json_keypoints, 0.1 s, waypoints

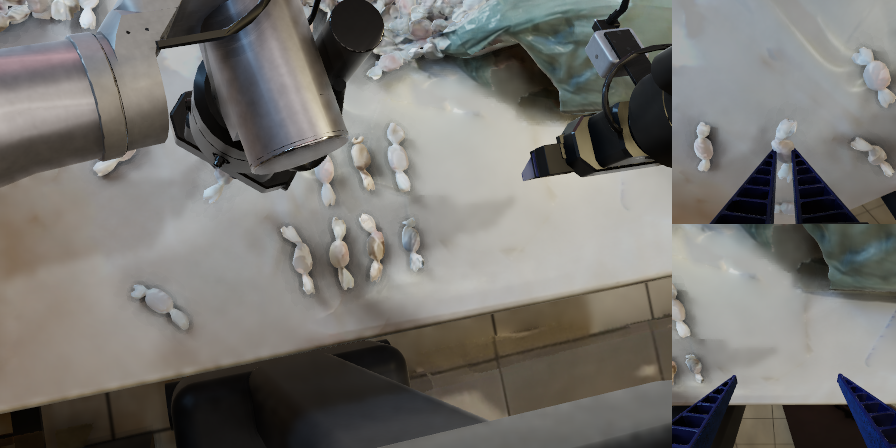R 239 -259 101, 0 0 -100, 1 -100 0, 103. L 296 108 49, 0 0 -100, -61 -79 0, 16. Camera 177 173 718, 6 -25 -97, -17 -96 24
{"right": {"points": [239.2, -258.4, 221.1, 238.8, -197.2, 100.9, 240.0, -320.1, 101.2]}, "left": {"points": [296.7, 108.0, 169.4, 285.1, 93.4, 49.4, 307.4, 122.3, 49.3]}}

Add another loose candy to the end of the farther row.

{"right": {"points": [239.4, -259.2, 221.1, 239.2, -197.8, 101.2, 240.1, -320.2, 101.0]}, "left": {"points": [292.0, 72.4, 170.3, 287.5, 63.1, 50.3, 296.7, 81.5, 50.3]}}
